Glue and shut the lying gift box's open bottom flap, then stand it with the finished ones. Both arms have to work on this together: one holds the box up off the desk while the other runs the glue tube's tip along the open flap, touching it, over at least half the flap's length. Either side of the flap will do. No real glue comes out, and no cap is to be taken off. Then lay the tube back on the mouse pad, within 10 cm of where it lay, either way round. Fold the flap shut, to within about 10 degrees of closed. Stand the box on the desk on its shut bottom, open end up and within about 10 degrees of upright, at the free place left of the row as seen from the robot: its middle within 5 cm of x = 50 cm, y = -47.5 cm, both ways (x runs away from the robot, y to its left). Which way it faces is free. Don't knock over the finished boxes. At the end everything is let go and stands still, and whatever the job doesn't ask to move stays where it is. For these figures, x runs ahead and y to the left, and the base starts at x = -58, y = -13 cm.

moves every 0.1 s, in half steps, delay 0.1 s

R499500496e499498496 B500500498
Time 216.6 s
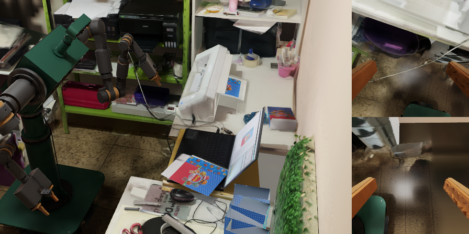C535 R381837560557581486476500403072e262772581 L484800750555583491507485401072e425814746 E500539

R494498483496500501500e495492481
R488492466491500504500e493486461
R482488449487500505500e490478443
R483480436484500504500e489468427
R485474428480500503500e491460410
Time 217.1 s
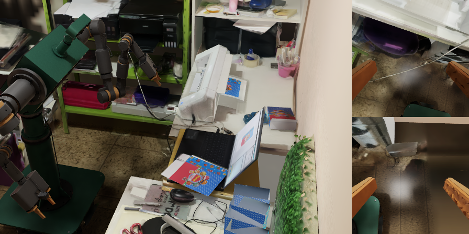C535 R378836553556581480475494403072e261769572 L484800750555583491507485401072e425814746 E500539

R493462421478498501500e498452396
R503452419475496500500e507444383
R516440420474494496500e518438376
R530432429476490493500e529428374
R547424439477486489500e545424370
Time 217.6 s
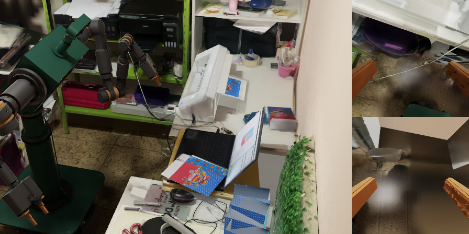C535 R379823532557574465476474406072e263754544 L484800750555583491507485401072e425814746 E500539

R564418458480484484500e559420371
R575416480483480481500e577420375
R585416504487474479500e591418381
R589418528492472477500e606422392
R591422552499468478500e617428404
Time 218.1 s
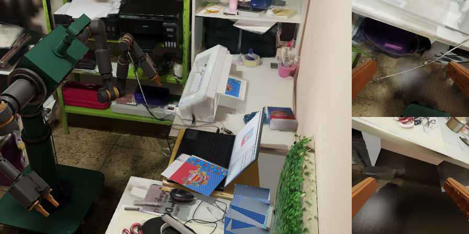C535 R397801526575557466485465408072e281735513 L484800750555583491506485401072e425814746 E500539

R588430573505466478500e626434416
R580436592509464479500e633444429
R569444605514464482500e632452443
R556452612517464486500e631460456
R542456615520464487500e626466469
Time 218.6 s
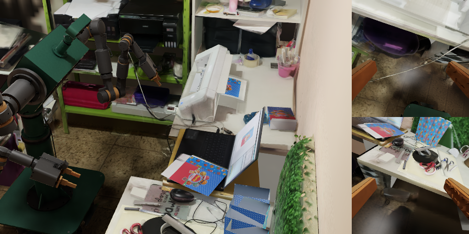C535 R419783550591541499510476403072e316719493 L484800750555583491506485401072e425814746 E500539

R529462610520468491500e617474480
R518472601519470495500e604482489
R509474590517474496500e587486495
R505474573513478495500e574492499
R499490554510484500500e553496499
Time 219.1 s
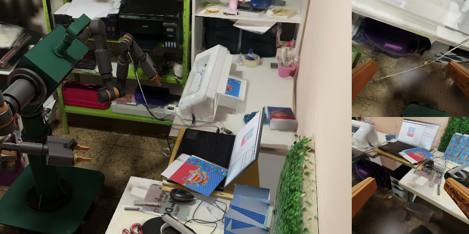C535 R423775576590533529533493406072e340713489 L484800750555583491507485401072e425814746 E500539

R501490529506492499500e531500501
R501496512e515500501
hold
hold
hold
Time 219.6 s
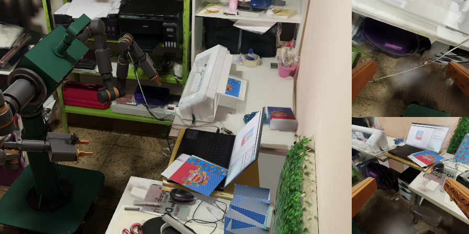C535 R423774579589531533536495407072e346713489 L484800750555583491507485401072e425814746 E500539

hold
B501495500
B503491500
B505486500
B506483500
B507481500
B508481500
B508481500
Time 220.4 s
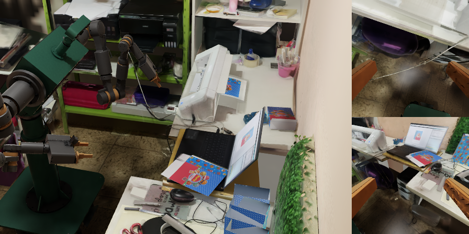C535 R424773575589531533537495407072e346713485 L484800746555583491507485401072e425814742 E500539

B508481500
B508481500
B508481500
B508481500
B508481500
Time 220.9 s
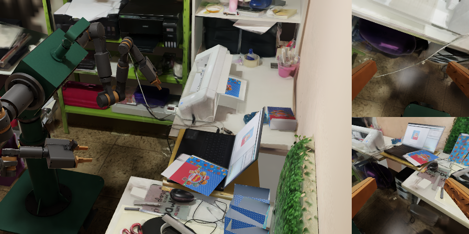C535 R424773569589531533537495407072e347713479 L485800740555583491507485401072e426814736 E500539

B508482500
B507482500
B507482500
B507481500
B508481500
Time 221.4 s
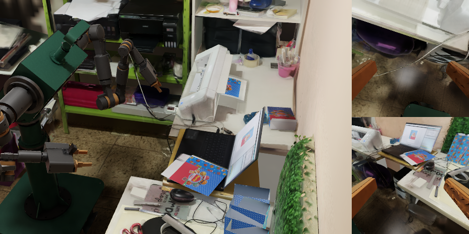C535 R425773563589531533537495407072e347713472 L485800733555583491507485401072e426814729 E500539

B508481500
B508481500
B508481500
B508481500
B508481500
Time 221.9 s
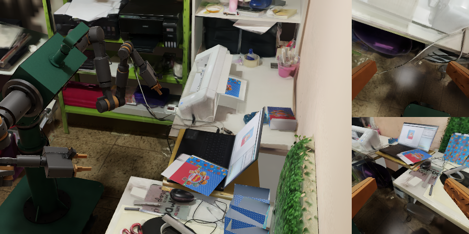C535 R426773556589531533537495407072e348713466 L486800727555583491507485401072e427814723 E500539

B508481500
B508481500
B508481500
B508482500
B507482500
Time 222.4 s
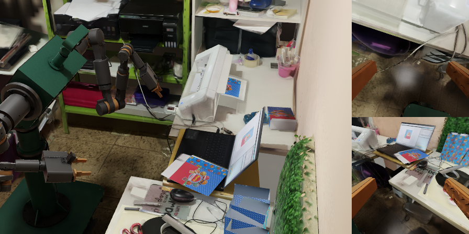C535 R426773551589531533537495407072e349713461 L487800722555583491507485401072e427814718 E500539

B507482500
B507481500
B508481500
B508481500
B508481500
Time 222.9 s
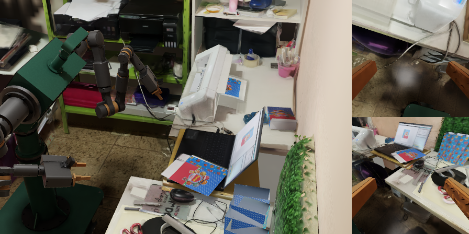C535 R427773545589531533537495407072e349713455 L487800716555583491507485401072e428814712 E500539

B508481500
B508481500
B508481500
B508481500
B508482500
